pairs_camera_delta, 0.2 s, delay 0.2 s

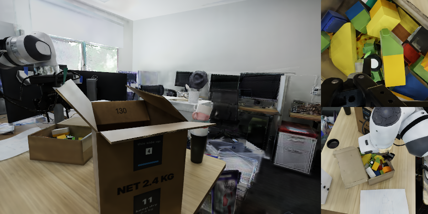R -431 51 712, 15 98 11, -84 19 -51, 66. Camera 382, 5 -98 -20

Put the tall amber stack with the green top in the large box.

position x=+8 y=+39 z=+8 rotation rx=+0.1 ry=-0.5 rz=-0.1 grip=+1
